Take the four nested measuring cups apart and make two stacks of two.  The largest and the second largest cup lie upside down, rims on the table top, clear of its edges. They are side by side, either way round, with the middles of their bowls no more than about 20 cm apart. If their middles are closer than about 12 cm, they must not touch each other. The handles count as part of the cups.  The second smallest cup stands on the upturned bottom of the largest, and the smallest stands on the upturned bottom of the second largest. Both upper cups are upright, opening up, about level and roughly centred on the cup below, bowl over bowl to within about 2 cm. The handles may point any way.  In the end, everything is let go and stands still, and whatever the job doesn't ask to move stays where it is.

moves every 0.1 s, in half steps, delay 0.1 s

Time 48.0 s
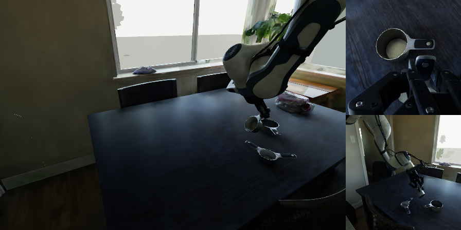C527 R596585416565572526506529405026e586458316

R438512512497470450490
R438512512497470450490
R438512512497470450490
R437514510494470448490
R437514509493470447490
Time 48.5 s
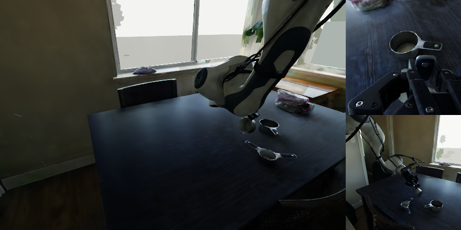C527 R585583416578549539531525408026e573469312

R435514509491470445490
R435514509491472445490
R434514508491472445490
R432534502490474450490
R431552494490478454490
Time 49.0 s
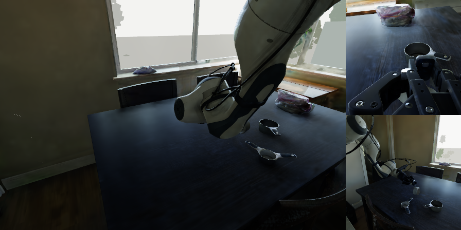C527 R572582415581523553552511415026e564483307

R430566481491486467490
R429570469491492478490
R449558475490496487490
R450554468489500494490
R450550462488504496490
